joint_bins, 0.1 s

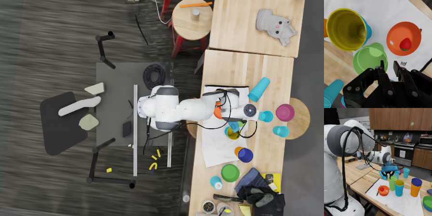R joints -4 -8 1 -139 -6 134 -29, 480 -39 153, 2 -7 -100, -50 86 -7, 29. Camera 54 -4 2015, -2 0 -100, 100 0 -2

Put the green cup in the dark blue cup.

128 128 128 128 128 128 129 84
